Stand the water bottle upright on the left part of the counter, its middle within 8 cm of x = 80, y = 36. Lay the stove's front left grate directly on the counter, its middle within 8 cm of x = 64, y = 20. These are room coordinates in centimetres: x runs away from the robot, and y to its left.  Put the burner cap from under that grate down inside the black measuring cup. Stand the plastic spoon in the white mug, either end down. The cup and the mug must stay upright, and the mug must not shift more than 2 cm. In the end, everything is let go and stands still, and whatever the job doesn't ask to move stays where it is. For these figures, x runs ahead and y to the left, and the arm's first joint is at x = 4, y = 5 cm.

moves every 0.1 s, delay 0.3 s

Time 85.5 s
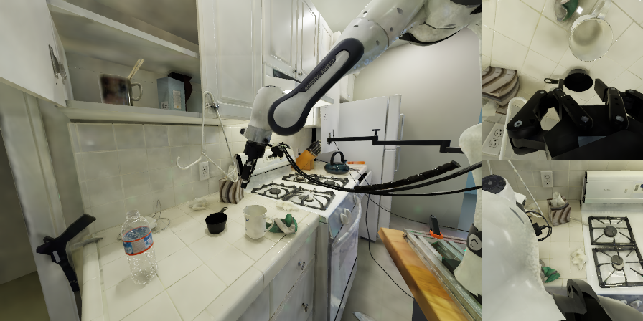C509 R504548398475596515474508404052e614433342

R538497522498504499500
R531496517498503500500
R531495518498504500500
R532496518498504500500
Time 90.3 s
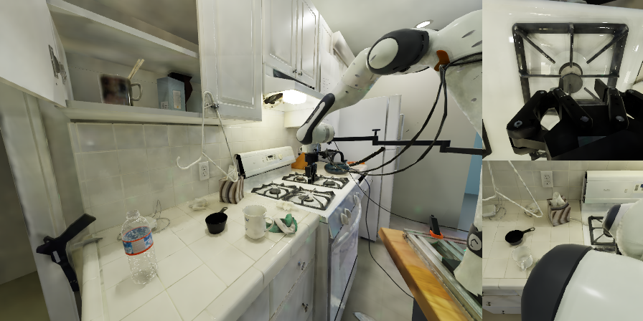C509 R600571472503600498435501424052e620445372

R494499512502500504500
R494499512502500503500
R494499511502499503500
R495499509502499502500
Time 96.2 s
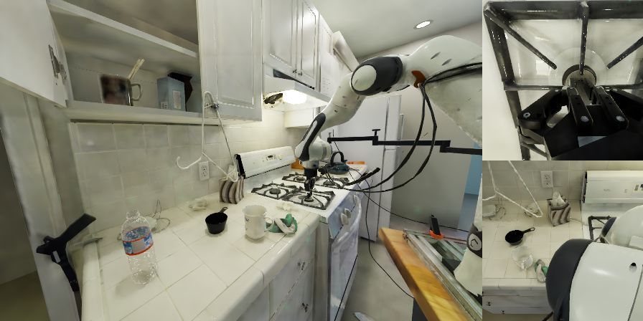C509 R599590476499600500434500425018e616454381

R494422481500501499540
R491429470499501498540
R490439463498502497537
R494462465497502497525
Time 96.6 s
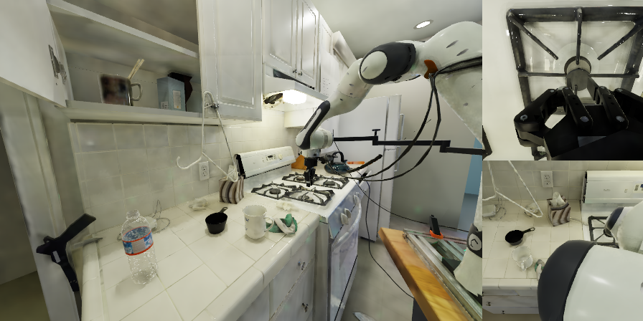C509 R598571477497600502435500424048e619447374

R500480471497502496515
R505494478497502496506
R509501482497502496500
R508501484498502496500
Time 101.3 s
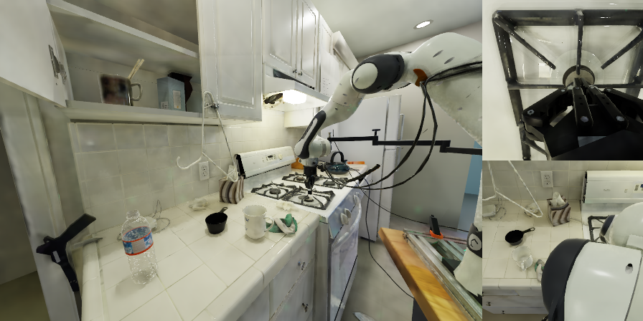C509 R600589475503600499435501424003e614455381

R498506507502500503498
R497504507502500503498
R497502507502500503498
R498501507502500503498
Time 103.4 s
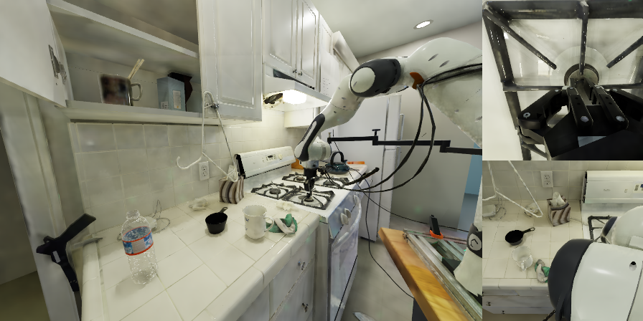C509 R599592476499600500434499425018e615457383

R501500500500500499540
R501500500500500499540
R501500500500500499540
R501500500500500499540
R501500500500500499540
R501500500500500499540
R501493500500500499540
R501486500500500500540
R501473499500500500540
R501460499500500500540
R502441497500500500540
R501422495500501501540
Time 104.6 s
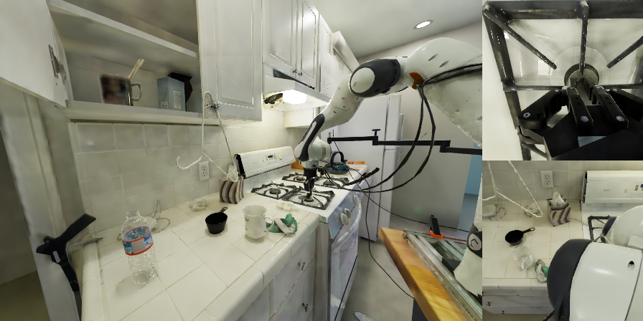C509 R599592476500600500435500424018e615457382

R500426495500501502540
R495417489500501503540
R493415483500501503540
R494429482500501502540
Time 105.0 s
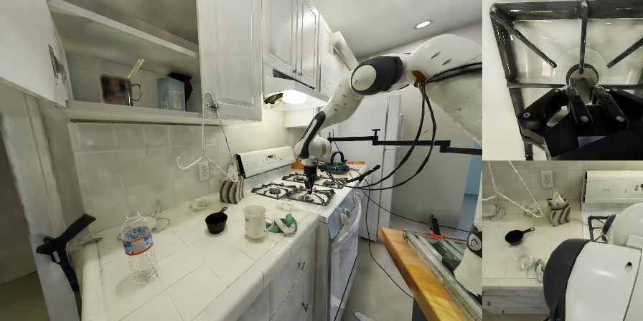C509 R600585477502600500435501424018e615454380

R491429476500501502540
R488429470500501502540
R491440473500501502540
R495451478500501503540
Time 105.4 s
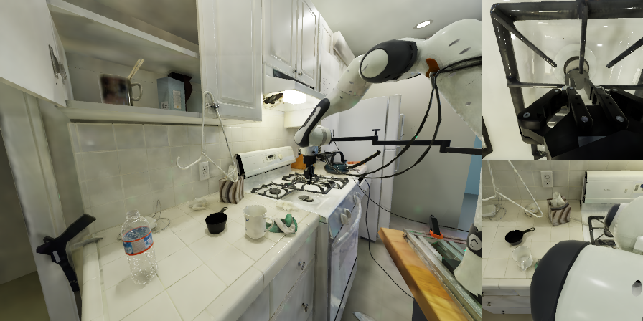C509 R598571476502600500435501424018e618447374

R499462483500501503540
R503469487500501502540
R504472490500501502540
R502472491501501502540
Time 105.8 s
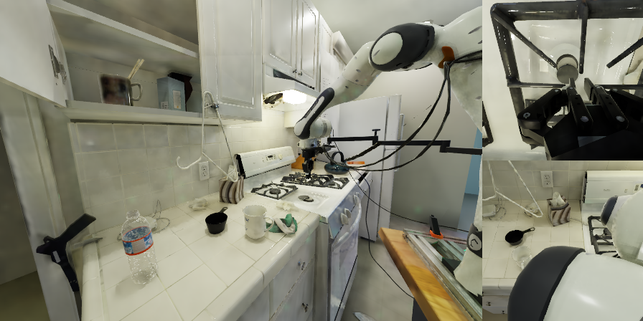C509 R595563472501600500435501424018e619443369

R500471493501501502540
R498472496502501502540
R497476498502500503540
R496483501502500502540
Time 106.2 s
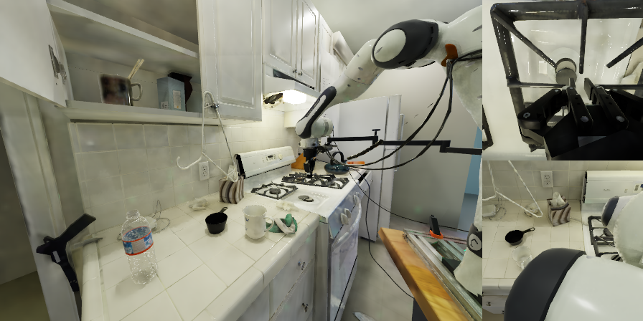C509 R597562470502600498435500424018e621441367

R497491502501500501540
R498499502501500500540
R499504503500500500540
R499506503500500500540
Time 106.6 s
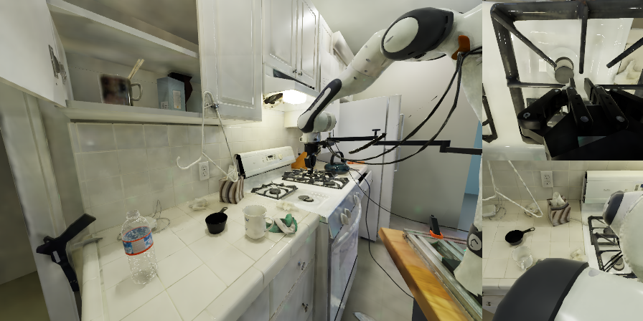C509 R596555469500600500434500425018e623439364

R499505504500500500540
R499504505501500500540
R499503506501500500540
R499503506501500500540
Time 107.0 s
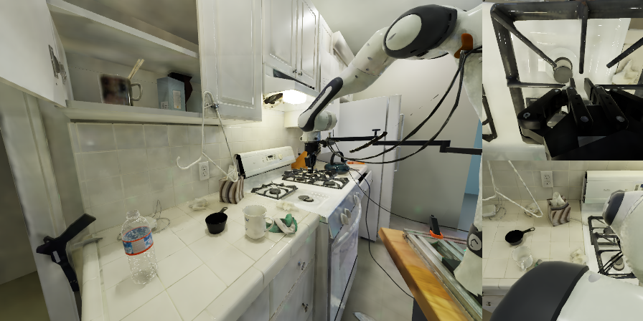C509 R596555468500600499434499424018e624438364

R498502506501500500540
R498501506501500500540
R498500506501500500540
R498499505501500500540
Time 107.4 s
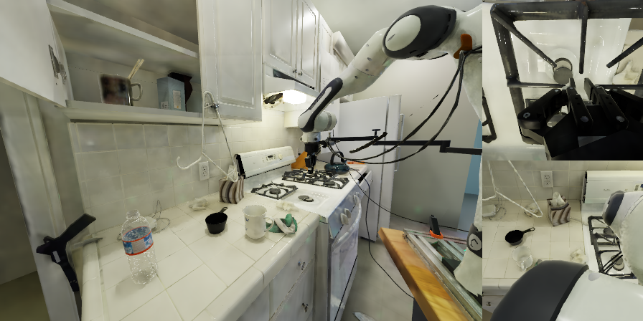C509 R596556468500600499434499424018e623438364

R499499503500500500540
R499499501500500500540
R500500500500500500540
R500500499500500500540
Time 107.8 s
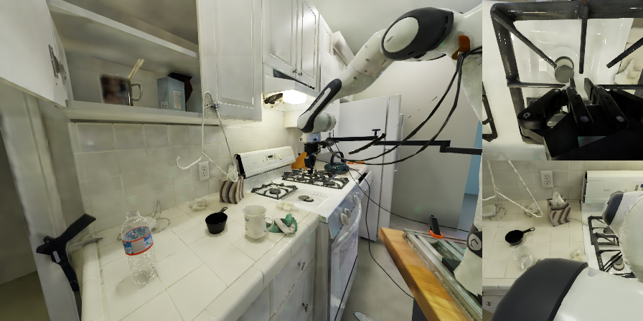C509 R596556469500600500435500424018e623439364

R500500499500500500540
R493500485500505500540
R486499472500509500540
R487499471500509500540
R485498461500510500540
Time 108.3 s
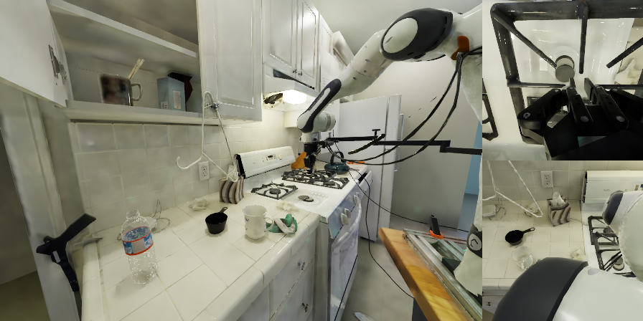C509 R596556470500600500434500425018e622439364

R486495455500511501540
R486492449501514501540
R491491456501511501540
R491491453501511501540
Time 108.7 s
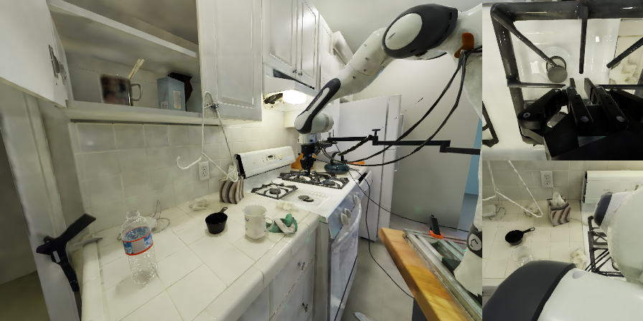C509 R589557463501600499426500433018e622438362

R490492451501511501540
R488493447501513501540
R490493455501510501540
R488493453501510501540
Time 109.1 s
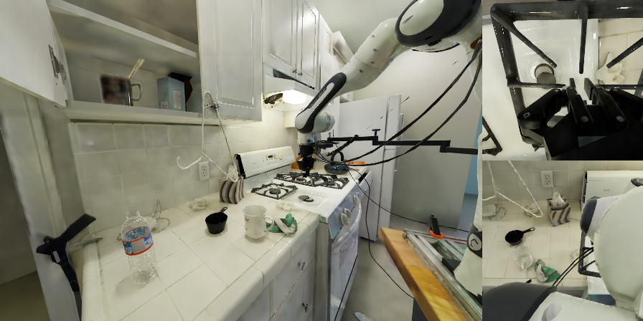C509 R584556453501600499418500442018e624434356

R487493452501510501540
R485493448501512501540
R489493455501509501540
R488493453501509501540
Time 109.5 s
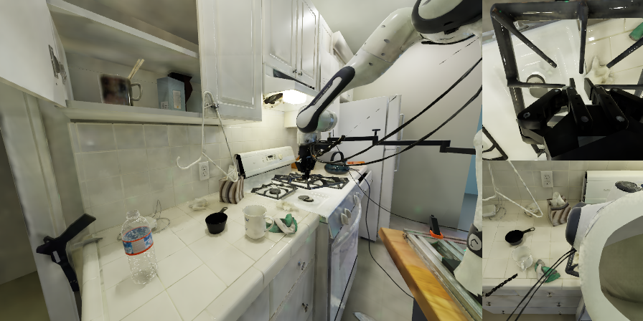C509 R579556442501600499412501452018e626432351

R488492452501509501540
R486492449501510501540
R489493457501508501540
R488493455501508501540
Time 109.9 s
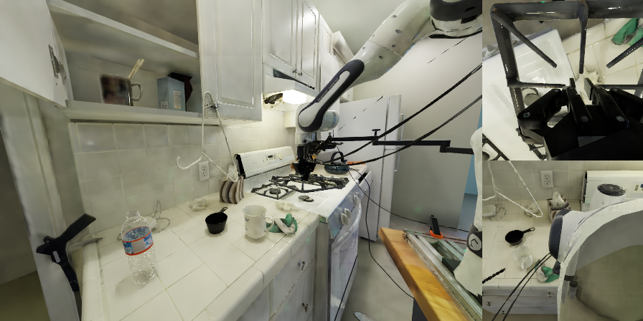C509 R574556432501600499407501462018e629430346

R488493454502509501540
R486493450502510501540
R490494457501507501540
R489494455501507502540
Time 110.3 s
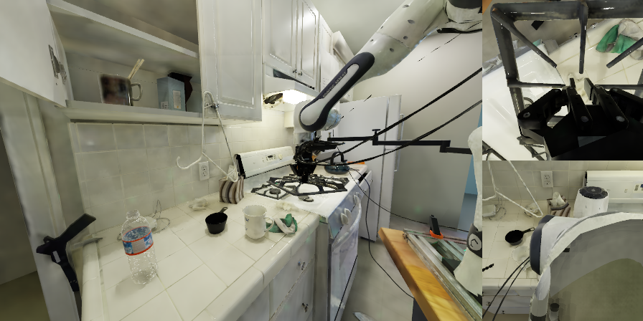C509 R568555421502600499404501472018e632429342

R489493455501508502540
R487493451501510501540
R491494459501507501540
R490494457501507501540
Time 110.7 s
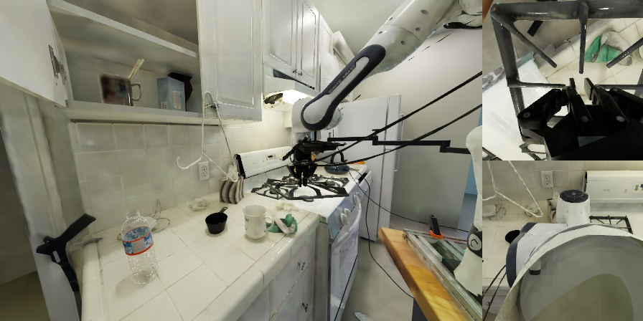C509 R562555410501600499402501480018e634428339

R489494457502507501540
R486494453502508501540
R490494461502506501540
R488495460501505501540
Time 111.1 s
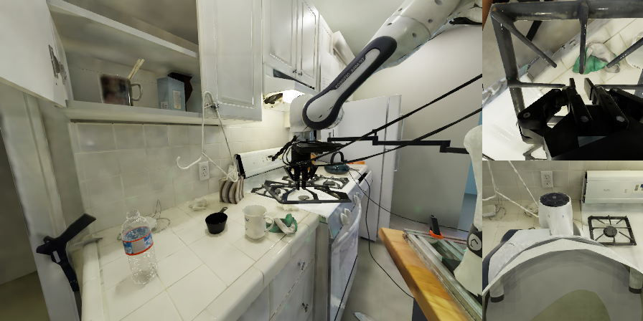C509 R557555399501600499401501489018e635427336

R487495461501506501540
R483495457501506501540
R487496464501505501540
R485496462501505501540
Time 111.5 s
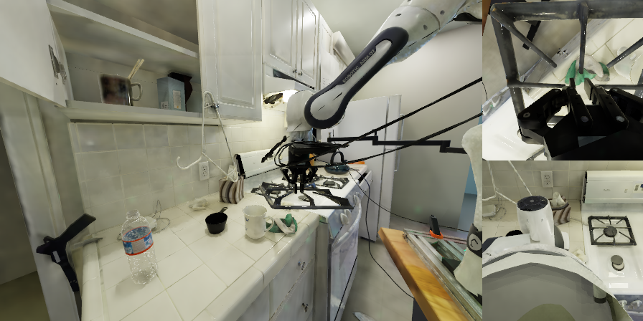C509 R551554389501600500400501496018e635427334

R483496463500505501540
R479497460500506501540
R482497467500505501540
R478497467500505501540
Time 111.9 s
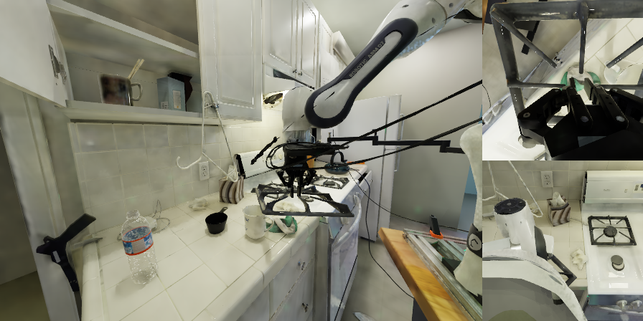C509 R544554379501600501400501501018e634427332

R473498467499505501540
R468499465499505501540
R473501471499504500540
R470502471498504500540
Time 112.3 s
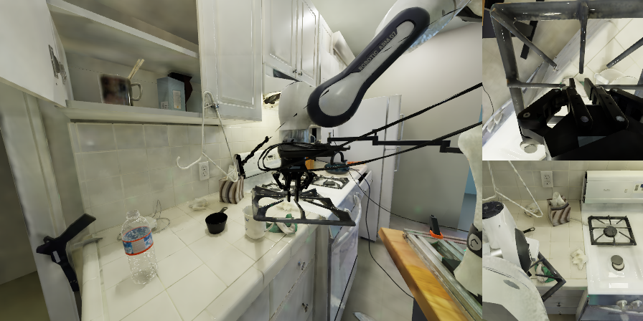C509 R539553370501600502400501506018e633427331

R468503470498504500540
R464503468498505500540
R470502473498504499540
R468502472498504499540
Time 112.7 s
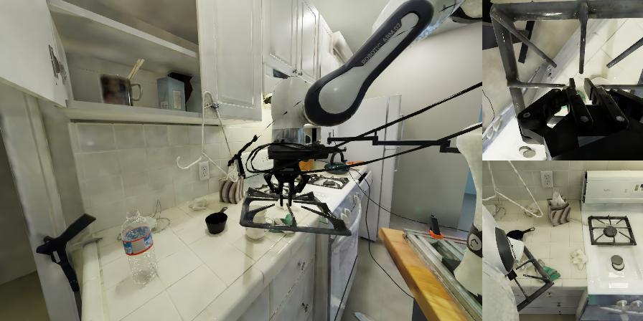C509 R530553362500600502400500510018e628428331

R467503473498504499540
R463503471499504499540
R471502476499503498540
R469502475499503498540
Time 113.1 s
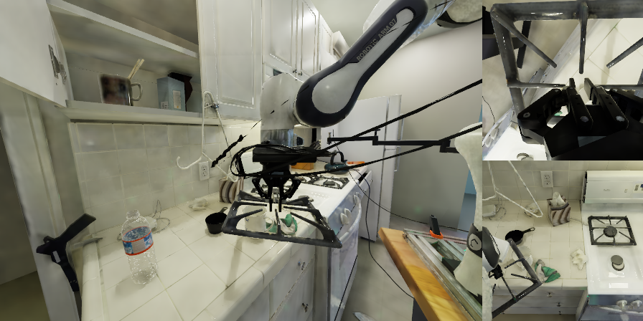C509 R520554354499600501401499514018e622429332

R468502475499503497540
R465502474500504497540
R472502479500503497540
R470503478500503497540
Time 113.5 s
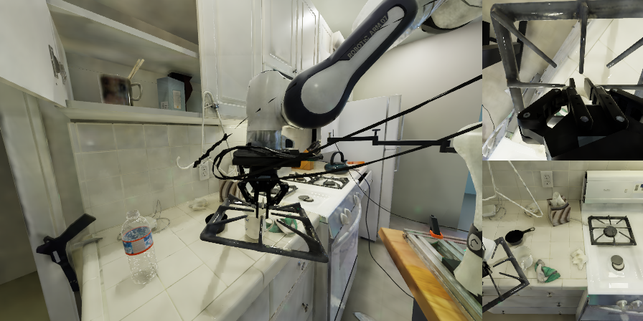C509 R510555347497600500402497518018e615432333

R469505477500504496540
R465505475500504496540
R473504479500503496540
R474515485500503497540
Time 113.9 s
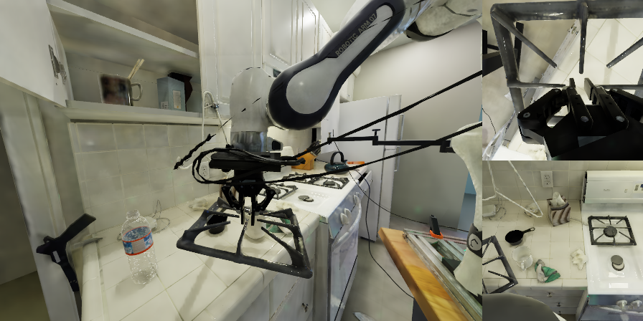C509 R500555341497600500402497522018e608435333

R475526492500503497540
R480529497501503497540
R485536504501502497540
R490541511501501498540
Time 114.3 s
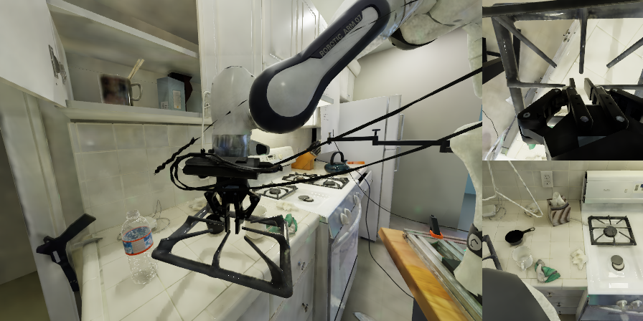C509 R492558336498600500403498526018e600439333

R494534511501500499540
R497536515501500499540
R499537516501499499540
R499530513500498500540
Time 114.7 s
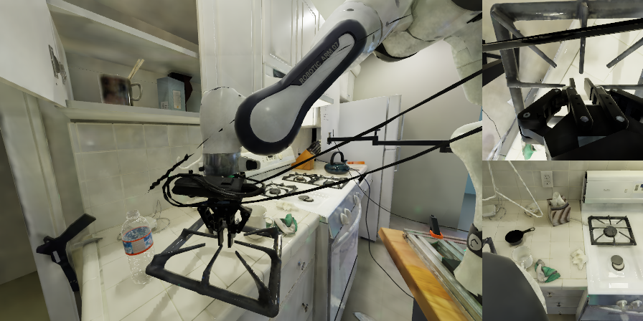C509 R488569338500600500404500528018e592445335

R500530511500498500540
R500527509500497500540
R501525508500497500540
R501520506500497500540
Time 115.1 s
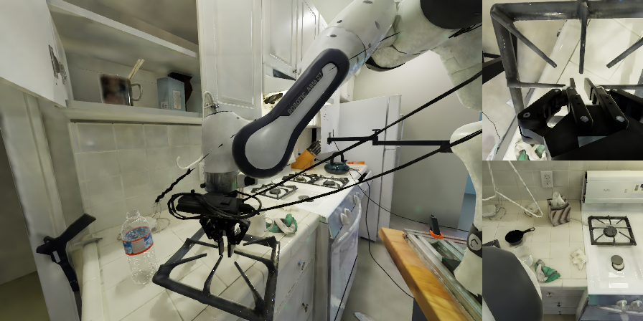C509 R488578343500600500405500530018e588449336

R502517504500497500540
R502514502500497499540
R502512501500496499540
R502511500500496500540
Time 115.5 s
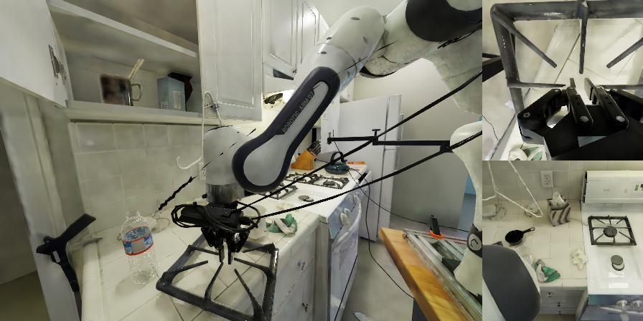C509 R487585345500600500405500530018e585453338

R503511500500496500540
R503511500500497500540
R504512500500497499540
R504511500500497499540
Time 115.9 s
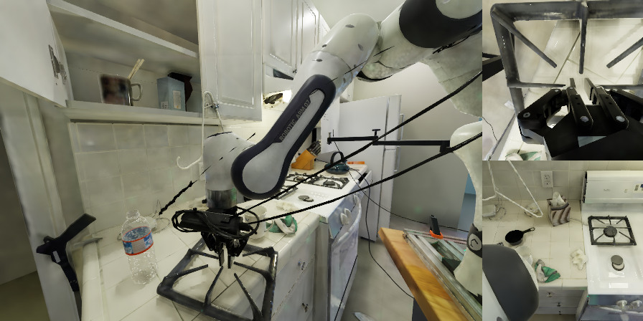C509 R487588345500600500405500530018e583454338

R504510500500497500540
R504508500500497500540
R505507500500497500540
R505506500500497500540
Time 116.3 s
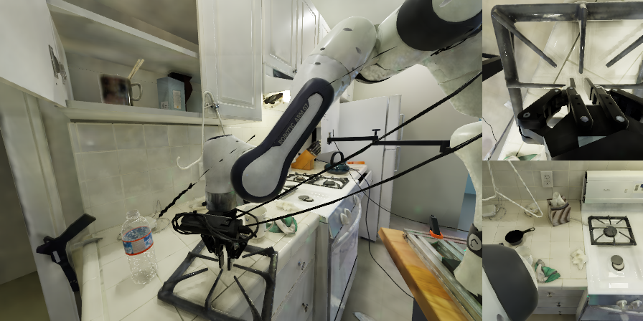C509 R487589345500600500405500530018e583455338

R505506499500497499540
R505506499500497499540
R506506499500498499540
R505505500500498499540
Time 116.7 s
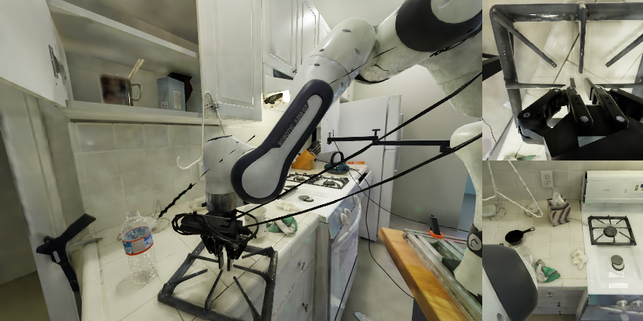C509 R486590345500600500404500529018e582455338

R505504500500499499540
R505504499500499499540
R505504499500499499540
R505504499500499499540
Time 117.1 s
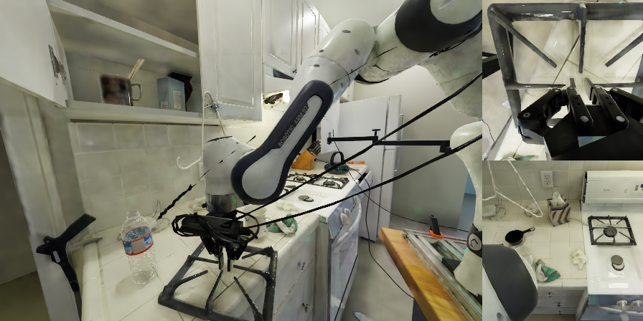C509 R486590346500600500404500528018e582456338

R505504499500499499540
R505504499500500499492
R505504499500500499492
R505504499500500499492
R505504499
R505504499
R505504499
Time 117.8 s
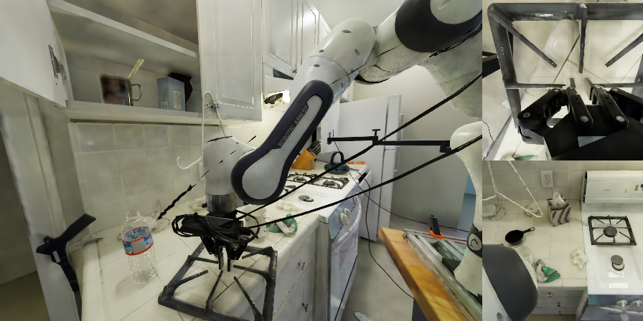C509 R486590346500600500404500528018e582456338

R505504499500500499493
hold
hold
hold
hold
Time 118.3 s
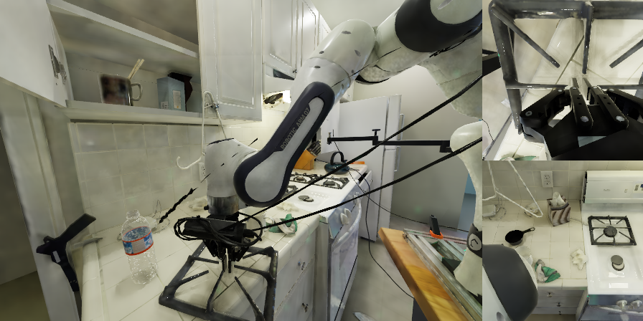C509 R488591345501600501403500526010e582456338

hold
hold
hold
hold
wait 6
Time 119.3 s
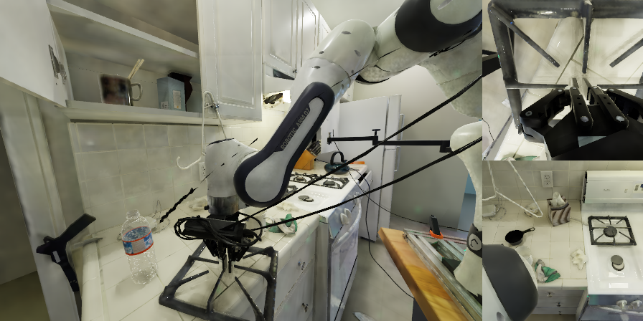C509 R488591346501600501404500527010e582456338

hold
hold
hold
hold
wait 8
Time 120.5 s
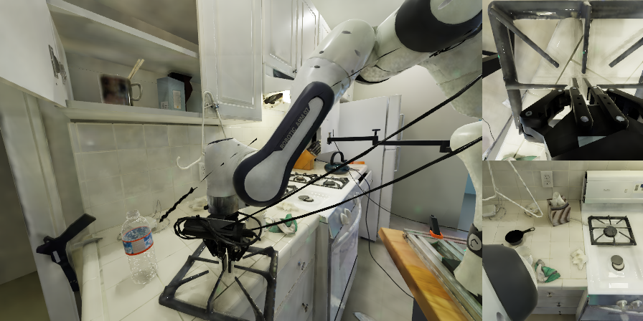C509 R488591345501600500404501527010e583455338

hold
R500486500
R500472500
R500453500
R502439499
R506428499
R509422499
R516436511500498501500
R521453523501497502500
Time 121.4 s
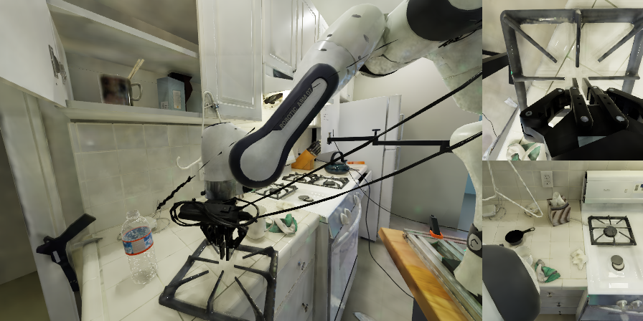C509 R487577345501600501404501529010e588449337

R526470534501497502500
R524487530501497501500
R525496534501497501500
R525501536501497501500
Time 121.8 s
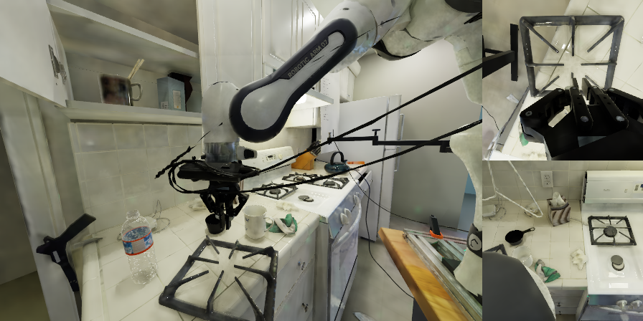C509 R489558349499600502404499528010e596442336

R526503541502497502500
R521503534501497503500
R521502536502497504500
R521502538502496504500
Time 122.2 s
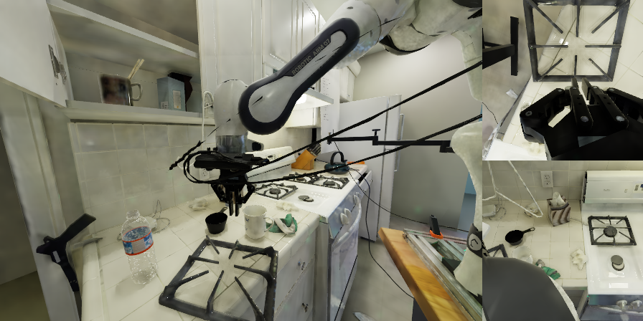C509 R495557360500600503404500527010e601439337

R522503542503496504500
R518503535502497504500
R519503536503497504500
R519503538503497504500
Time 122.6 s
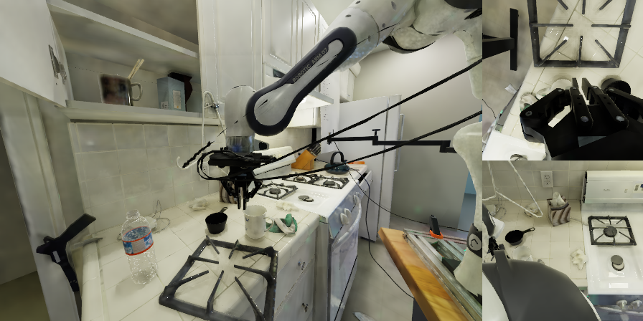C509 R500557370500600504403499525010e603438339

R522503542504496504500
R518502535503496503500
R520503537504496503500
R520503538504496503500
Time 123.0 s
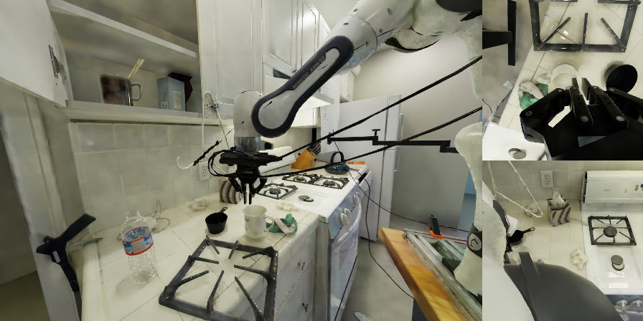C509 R505557381499600505403497525010e605437341

R523503543505496503500
R520503536504496503500
R522503537505496503500
R523503538505496502500
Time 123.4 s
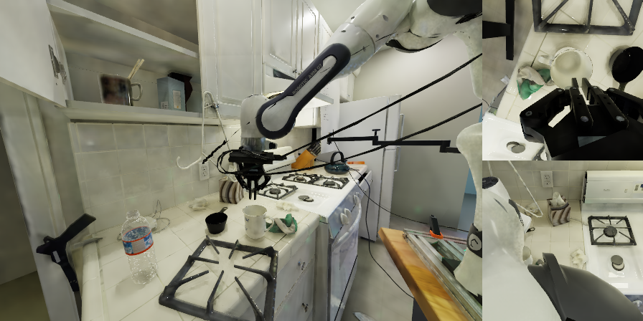C509 R510558392498600507403496524010e607437343

R525503542506496502500
R521502535505496502500
R523503536506495502500
R525503537506495501500
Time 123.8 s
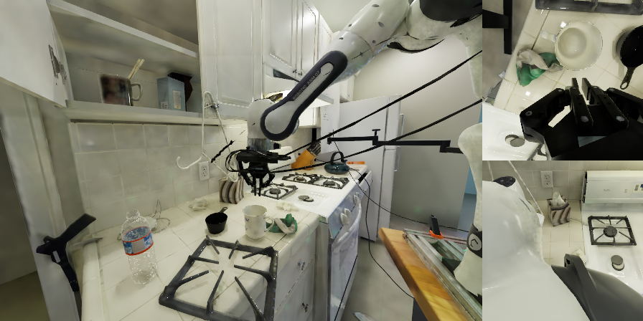C509 R516559402497600509403495523010e608437345

R528504541506495501500
R524503534506495501500
R525504536506495501500
R527504537506495501500
